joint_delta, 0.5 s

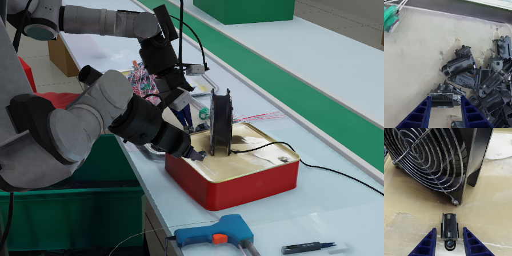R joints -24 -32 53 -111 12 57 -33, 429 -57 68, 78 25 -57, 31 -95 0, 30. L joints -42 38 -25 -64 63 62 67, 502 207 25, 34 -34 -88, 14 -91 40, 33. Camera 61 -1053 603, 31 86 -41, 94 -34 0

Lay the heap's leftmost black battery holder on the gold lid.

R529482448378410568533501 L625568576319625490596467
